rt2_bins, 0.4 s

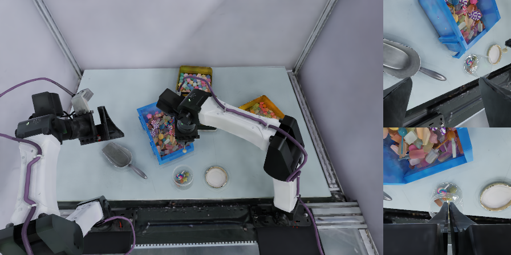R 237 27 156, 29 9 -95, 5 -100 -8, 1. L 232 267 224, 55 -50 -67, -15 -85 50, 84. Camera -142 16 859, 53 -2 -85, -3 -100 1

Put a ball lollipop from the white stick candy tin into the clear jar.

0 96 133 121 113 122 178 255 128 128 128 128 128 128 0
